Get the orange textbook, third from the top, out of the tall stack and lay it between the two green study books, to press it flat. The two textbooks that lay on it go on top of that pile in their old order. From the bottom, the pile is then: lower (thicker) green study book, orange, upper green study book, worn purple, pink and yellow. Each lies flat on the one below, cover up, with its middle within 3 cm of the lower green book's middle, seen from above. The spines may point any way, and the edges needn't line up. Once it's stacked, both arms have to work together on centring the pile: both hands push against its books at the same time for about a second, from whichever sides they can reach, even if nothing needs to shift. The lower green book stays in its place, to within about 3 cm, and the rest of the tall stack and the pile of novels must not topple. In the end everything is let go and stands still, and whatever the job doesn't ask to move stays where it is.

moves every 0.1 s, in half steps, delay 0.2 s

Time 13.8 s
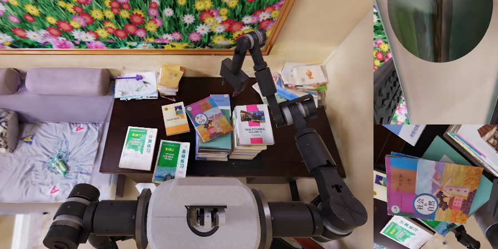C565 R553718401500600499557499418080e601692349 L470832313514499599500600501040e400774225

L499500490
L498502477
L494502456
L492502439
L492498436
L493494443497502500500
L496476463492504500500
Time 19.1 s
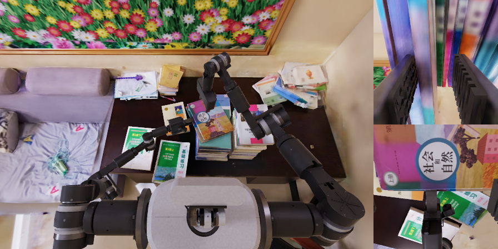C565 R521739389499600500534501406080e580706341 L510776387594500535500600500025e386765295

R465522483499506499500 L499494501499502499486
R475516488 L497496500499500501484
R483510491 L497496500499500501487
R492504497e504492504 L497498500501500501493
Re508492506 L497500500501500501493
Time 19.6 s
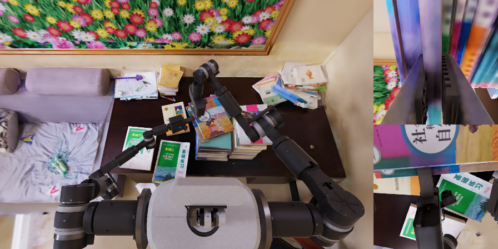C565 R511745385499600500528500404080e575707339 L510775389594500535500600499008e387764298

R504500504 L500500500500500500493
hold
hold
hold
hold
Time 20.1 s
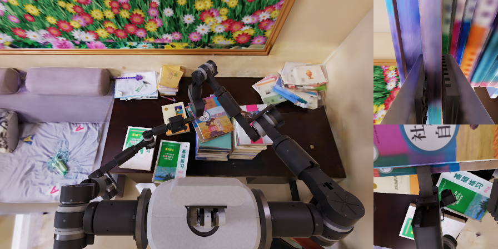C565 R510746385500600500528500404080e575706339 L510775389594501535500600499008e386764298

R499508499 L500498500
R494516497
R487538495500496500500 L500496500501500499493
R482558492500494500500 L500494500
R479570489500492500500 L500492500503500497493
R478574488497492500500e500518492 L500492500
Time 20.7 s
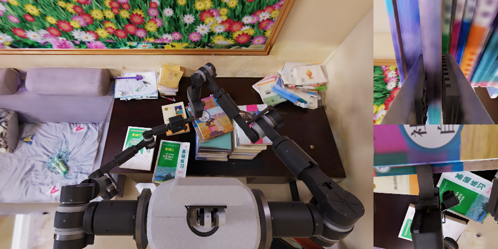C565 R509749385499600500529500404080e575708338 L510775389594501535500600499008e386764298

R485566490e503512494 L500492500
R496554496500496497500 L500492500500500497493
R501544499 L500492500
R506534497 L500494500500500497493
R513522502 L500494500
